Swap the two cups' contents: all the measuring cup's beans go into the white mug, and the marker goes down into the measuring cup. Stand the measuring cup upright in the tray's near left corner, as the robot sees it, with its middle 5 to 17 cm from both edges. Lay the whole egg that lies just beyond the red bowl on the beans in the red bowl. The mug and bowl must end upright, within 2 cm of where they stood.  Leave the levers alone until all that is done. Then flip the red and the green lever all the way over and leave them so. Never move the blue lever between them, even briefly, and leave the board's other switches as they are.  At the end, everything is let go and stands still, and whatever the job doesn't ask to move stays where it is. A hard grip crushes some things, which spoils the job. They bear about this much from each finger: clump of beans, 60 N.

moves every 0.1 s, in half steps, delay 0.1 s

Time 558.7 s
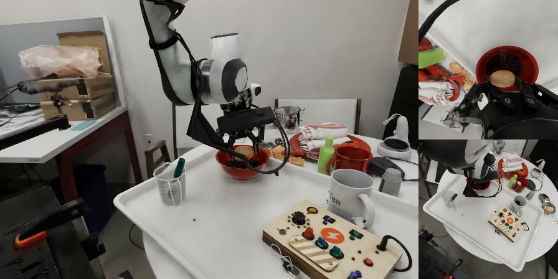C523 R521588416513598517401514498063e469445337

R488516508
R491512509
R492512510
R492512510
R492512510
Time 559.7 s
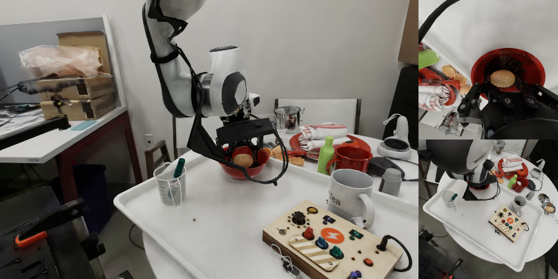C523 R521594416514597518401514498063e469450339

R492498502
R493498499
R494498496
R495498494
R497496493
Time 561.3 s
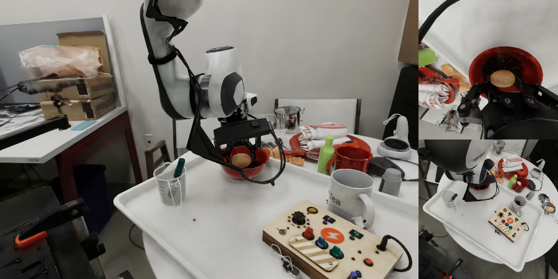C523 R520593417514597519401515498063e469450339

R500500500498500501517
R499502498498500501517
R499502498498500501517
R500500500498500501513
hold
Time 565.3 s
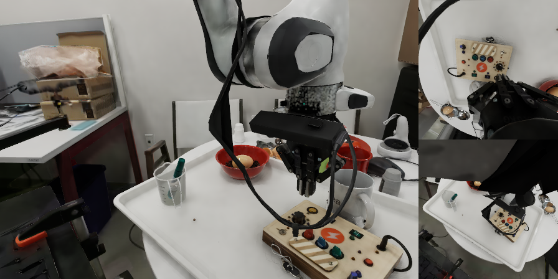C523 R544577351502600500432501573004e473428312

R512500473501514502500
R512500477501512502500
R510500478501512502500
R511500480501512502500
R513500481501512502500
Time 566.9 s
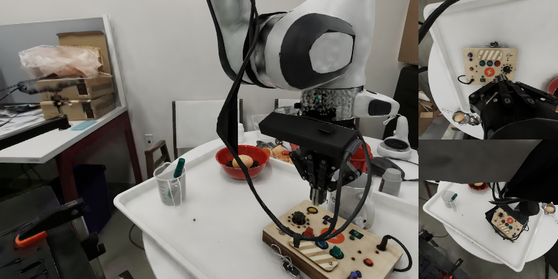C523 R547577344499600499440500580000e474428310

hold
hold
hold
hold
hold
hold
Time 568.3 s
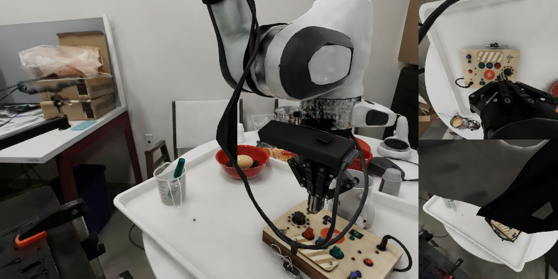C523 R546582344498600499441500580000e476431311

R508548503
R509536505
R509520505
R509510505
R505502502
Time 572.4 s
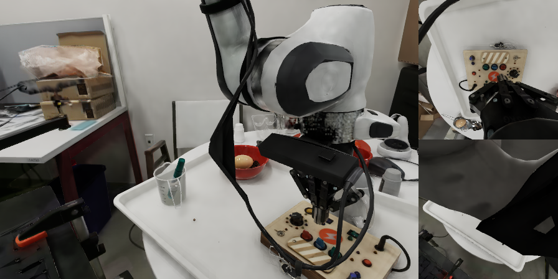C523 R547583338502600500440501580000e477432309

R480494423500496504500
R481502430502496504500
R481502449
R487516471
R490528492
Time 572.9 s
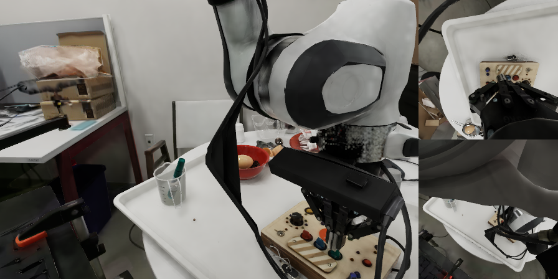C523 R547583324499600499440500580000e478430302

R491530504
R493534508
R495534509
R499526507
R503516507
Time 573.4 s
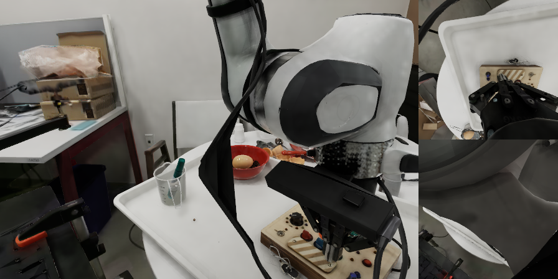C523 R545588323499600500439499580000e480432301

R509510509
R515506513
R518506516
R519506518
R519508518
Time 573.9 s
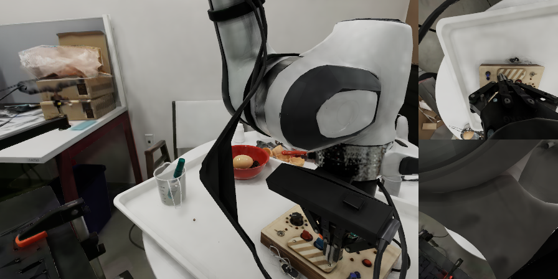C523 R546588324500600500439500579000e480433302

R517508518
R517508518
R512508517
R508508514
R505508511
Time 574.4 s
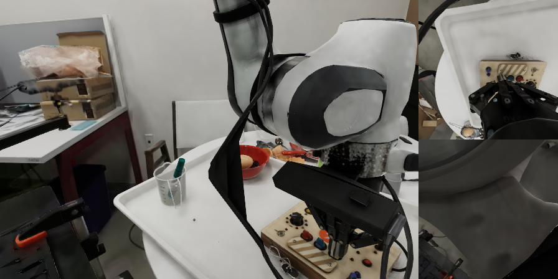C523 R549588325501600501439500579000e481434302

R502508508
R501506506
R500504504
hold
hold
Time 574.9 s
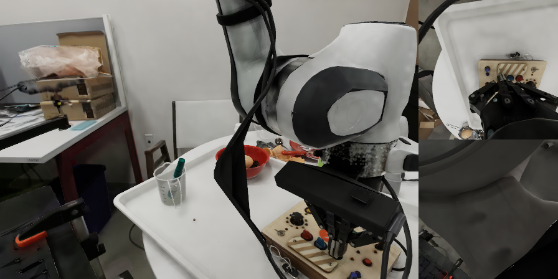C523 R549589326499600500438499579000e481435303

hold
hold
hold
hold
R499492498
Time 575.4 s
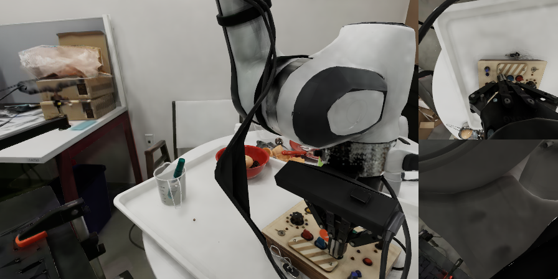C523 R549589327499600500439499579000e481435303

R498484496
R496460495
R493438494
R488414499500500500519
R479398503500498500519
R470398507499498503535
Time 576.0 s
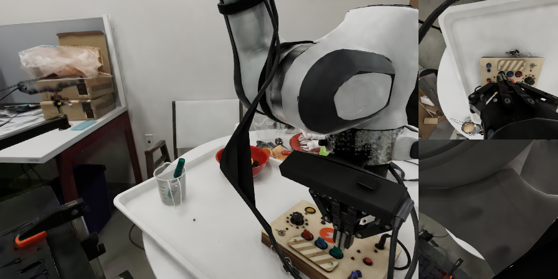C523 R551584327501600500439500579006e479432303

R464402512499500503526
R462408513502500504536
R462412513502500504527
R462420509502500504532
R466426507501500502523
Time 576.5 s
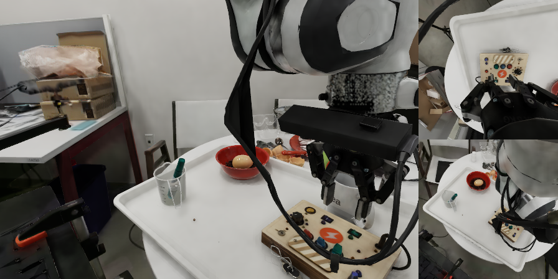C523 R551568331501600500439500579051e472423302

R466446502501500502514
R468466497501500502505
R469482494
R470490492
R473490493
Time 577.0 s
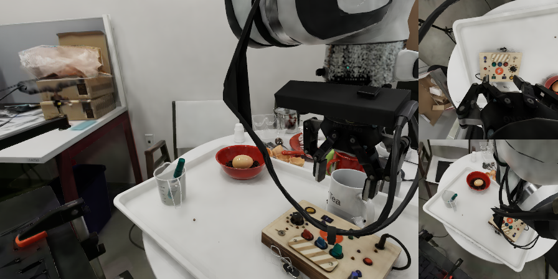C523 R550562332501600500439501579069e468419301

R475488494
R480488494
R485488496
R492492497
R497496497
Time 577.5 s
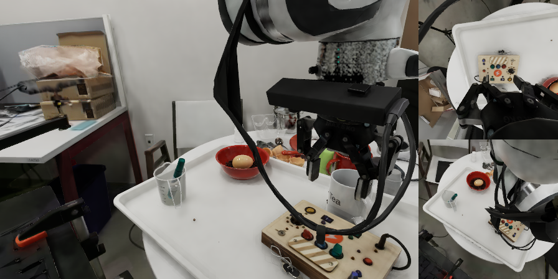C523 R547561331500600500439500579069e466417301

hold
R504504498
R504504500
R505504502
R505504502
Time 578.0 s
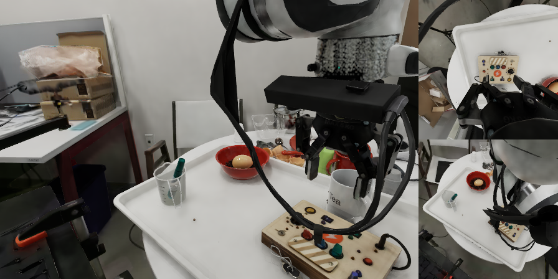C523 R546560331500600500439500579069e466416300

R505504502
R505504502
R505504502
R505504502
R505504502
R505504502
R505504502
R505502502
R504502500
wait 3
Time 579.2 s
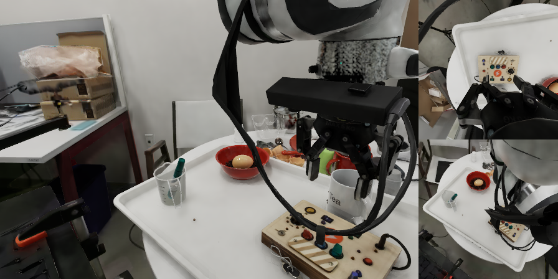C523 R547561331500600500439500579069e466417300

hold
hold
hold
hold
hold
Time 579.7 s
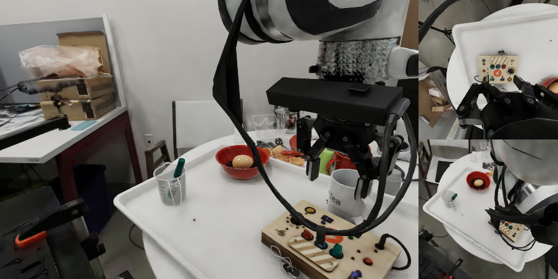C523 R547561331500600500439500579069e466417300

done
